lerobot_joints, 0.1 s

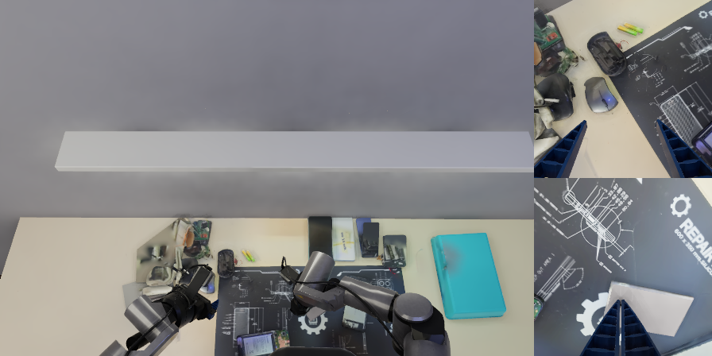R joints -66 -30 79 -75 114 -69 108, 356 -72 23, -2 1 -100, 72 -69 -2, 1. L joints -5 61 -23 -122 -134 -53 -102, 359 236 114, 47 -27 -84, -49 -87 0, 74. Camera 63 22 1362, 48 3 -87, 3 -100 -2
{"right_j1.pos": -66.0, "right_j2.pos": -30.2, "right_j3.pos": 79.1, "right_j4.pos": -74.8, "right_j5.pos": 113.5, "right_j6.pos": -68.9, "right_j7.pos": 107.7, "right_grip.pos": 1, "left_j1.pos": -5.5, "left_j2.pos": 60.7, "left_j3.pos": -23.0, "left_j4.pos": -121.6, "left_j5.pos": -134.3, "left_j6.pos": -53.2, "left_j7.pos": -101.7, "left_grip.pos": 74}

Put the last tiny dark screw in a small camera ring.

{"right_j1.pos": -66.8, "right_j2.pos": -31.3, "right_j3.pos": 78.6, "right_j4.pos": -76.8, "right_j5.pos": 113.2, "right_j6.pos": -69.9, "right_j7.pos": 108.6, "right_grip.pos": 0, "left_j1.pos": -5.5, "left_j2.pos": 60.7, "left_j3.pos": -23.0, "left_j4.pos": -121.6, "left_j5.pos": -134.3, "left_j6.pos": -53.2, "left_j7.pos": -101.7, "left_grip.pos": 75}
